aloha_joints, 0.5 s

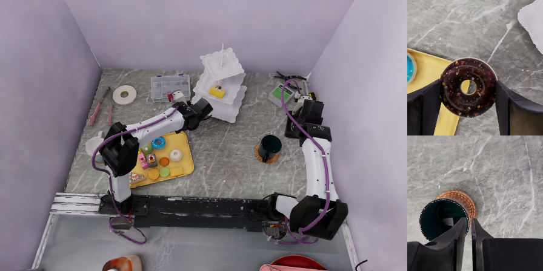R joints -10 67 59 -42 -4 -5, 293 -347 172, 64 -4 -77, -5 -100 0, 10. L joints -44 109 86 -53 -42 -73, 348 88 111, 61 35 -71, 55 -84 6, 60. Camera -161 -13 972, 46 1 -89, 4 -100 1
[-0.777, 1.895, 1.507, -0.931, -0.739, -1.283, 0.66, -0.168, 1.174, 1.024, -0.740, -0.067, -0.095, 0.11]

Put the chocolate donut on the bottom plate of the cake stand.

[-0.676, 1.816, 1.286, -0.356, -0.412, -0.753, 0.62, -0.168, 1.174, 1.024, -0.740, -0.067, -0.095, 0.11]
